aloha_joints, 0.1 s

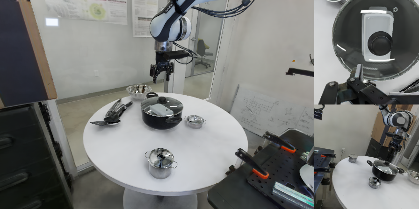R joints 11 36 -5 -93 4 130 -1, 690 74 243, 1 1 -100, -10 100 1, 81. Camera 45 542 509, 74 -51 -45, -55 -83 2
[0.187, 0.632, -0.095, -1.623, 0.071, 2.269, -0.021, 0.99]

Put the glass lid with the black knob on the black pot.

[0.199, 0.618, -0.107, -1.626, 0.053, 2.232, -0.007, 1.00]
